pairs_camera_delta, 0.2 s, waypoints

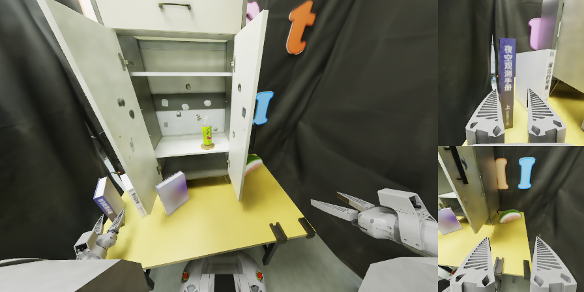R 424 208 481, -22 0 98, 97 -14 22, 119. L -552 358 642, -34 -38 86, 94 -20 28, 79. Base. Camera 765, 0 -86 -51

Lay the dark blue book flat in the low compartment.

R: position x=+0 y=+0 z=+1 rotation rx=+0.0 ry=+0.1 rz=+0.0 | L: position x=-11 y=-7 z=+13 rotation rx=-1.1 ry=+0.2 rz=+0.7 grip=+1 | base forward=+0 left=+0 turn_left=+0.0
